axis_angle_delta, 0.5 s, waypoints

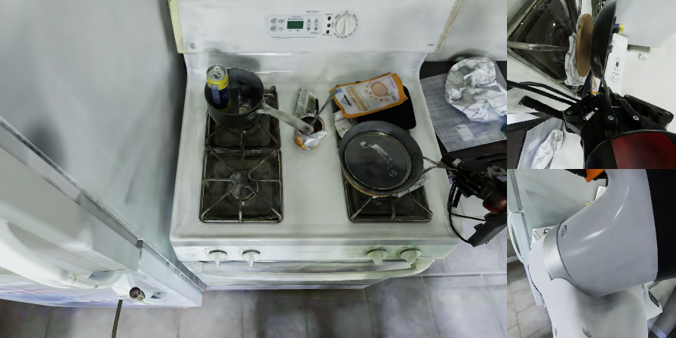R 533 -164 133, 82 53 -21, 11 22 97, 10. Camera 192 325 833, 44 -3 -90, -6 -100 0

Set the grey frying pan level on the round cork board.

position: 0.2 -1.5 -1.3; rotation: 0.13 0.35 -0.93 1.5; gripper: 0.0
